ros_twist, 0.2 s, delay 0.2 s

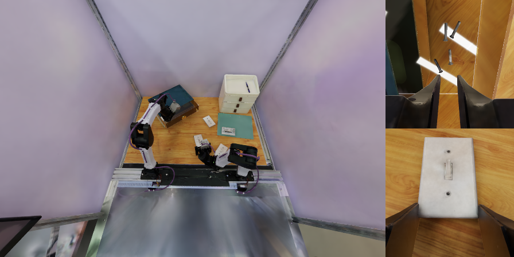R 218 -32 26, 91 27 -32, 29 -96 2, 69. L 403 228 127, 23 -32 -92, -80 -59 1, 18. Camera -158 25 954, 50 1 -86, 2 -100 0

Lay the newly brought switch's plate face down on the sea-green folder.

right_twist: {linear: {x: 0.000, y: 0.000, z: 0.000}, angular: {x: 0.00, y: 0.00, z: 0.00}}
right_gripper: {position: 0.056}
left_twist: {linear: {x: -0.004, y: 0.001, z: 0.110}, angular: {x: -0.02, y: 0.05, z: 0.12}}
left_gripper: {position: 0.018}
